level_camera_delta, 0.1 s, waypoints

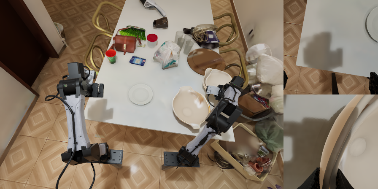R 541 881 523, 10 88 46, 24 -47 85, 19. L -243 655 399, 1 88 47, 100 0 -2, 94. Camera 961, 1 86 50, 100 -2 0

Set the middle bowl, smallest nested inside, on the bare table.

R493492493498500502531 L500500499500501500500
